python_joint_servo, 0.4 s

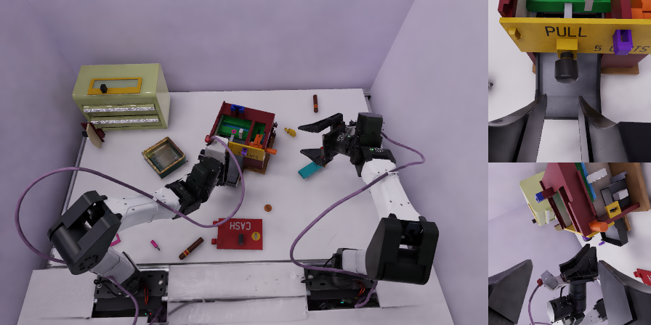R joints -8 76 55 -19 -41 72, 354 -213 223, 66 57 -49, -48 -18 -86, 75. L joints -48 89 44 17 -28 -13, 333 45 117, 87 -28 -42, -30 -95 0, 35. Camera -156 -6 958, 51 -3 -86, -4 -100 1
right.servo_j([-0.131, 1.330, 0.957, -0.323, -0.711, 1.259])
right.gripper.move(0.075)
left.servo_j([-0.837, 1.559, 0.764, 0.304, -0.481, -0.233])
left.gripper.move(0.035)

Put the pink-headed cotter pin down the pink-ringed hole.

left.servo_j([-0.829, 1.474, 0.761, 0.149, -0.469, -0.338])
